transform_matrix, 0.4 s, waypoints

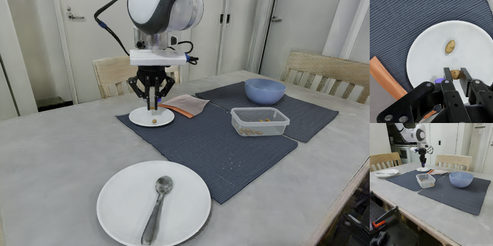R 720 169 50, 0 0 -100, 47 88 0, 18. Camera 194 504 324, 66 -59 -47, -65 -76 5
matrix: -0.885 0.466 0.002 0.720 0.466 0.885 -0.003 0.169 -0.003 -0.002 -1.000 0.050; gripper: 0.018

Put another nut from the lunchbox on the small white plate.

matrix: -0.885 0.465 0.002 0.721 0.465 0.885 -0.001 0.168 -0.003 0.000 -1.000 0.030; gripper: 0.000
